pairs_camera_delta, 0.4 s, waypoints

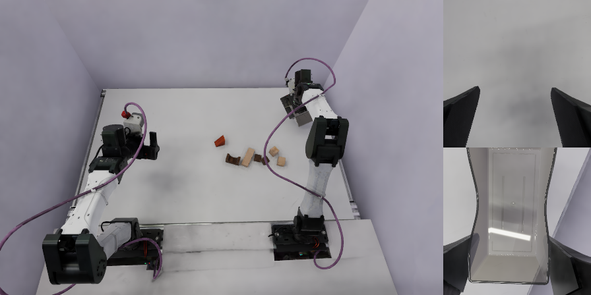R 365 -162 1101, 22 4 97, 89 -41 -19, 80. L -285 -8 906, 20 -39 90, 98 16 -15, 91. Camera 952, 3 -51 -86

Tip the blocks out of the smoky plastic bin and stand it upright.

R: position x=+2 y=-10 z=+20 rotation rx=+14.9 ry=-11.7 rz=+17.9 grip=-41 | L: position x=+0 y=+0 z=+0
